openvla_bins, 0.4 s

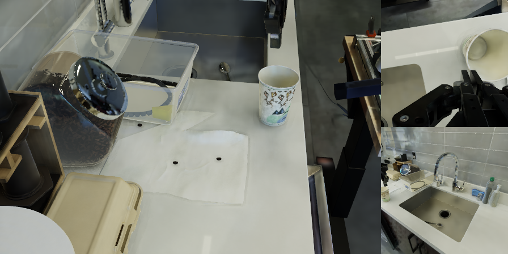R 181 -181 884, 10 81 58, -33 58 -75, 8. Camera 767, -1 -76 -64

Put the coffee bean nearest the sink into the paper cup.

126 162 111 131 107 124 0
